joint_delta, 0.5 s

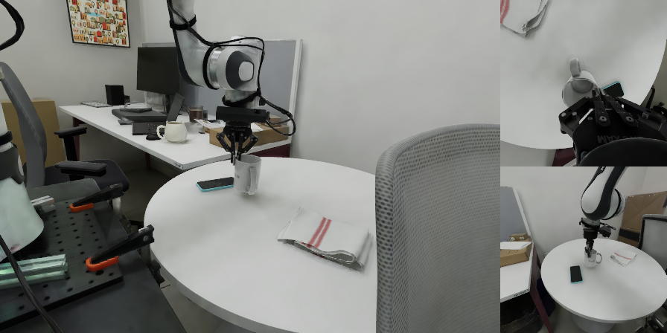R joints -11 32 22 -122 -20 150 -27, 552 126 115, -2 2 -100, -79 61 3, 6. Camera 86 -518 388, 59 73 -34, 79 -61 5

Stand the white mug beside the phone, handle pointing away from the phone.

R476460505390436573414494
